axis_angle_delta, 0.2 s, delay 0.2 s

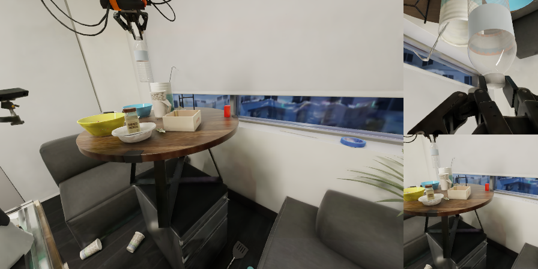R 600 124 397, 51 50 -69, -70 72 0, 27. Camera 152 -548 190, 75 56 -36, 58 -81 -5

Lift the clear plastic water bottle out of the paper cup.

position: -5.9 0.5 -3.5; rotation: -0.60 0.78 0.15 1.0; gripper: 0.0
